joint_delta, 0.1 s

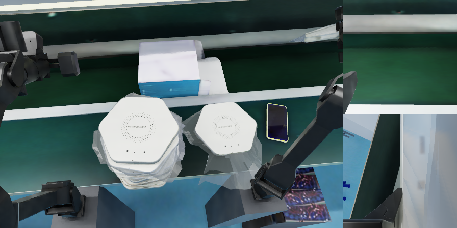R joints -40 117 103 -17 -9 52, 473 -668 226, 74 -42 -52, -65 -25 -72, 16. L joints 0 70 73 -43 0 0, 355 308 288, 77 1 -64, 1 -100 -1, 86. Camera -124 2 764, 50 -4 -86, -9 -100 0

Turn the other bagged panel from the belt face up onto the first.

R523375410475519415484
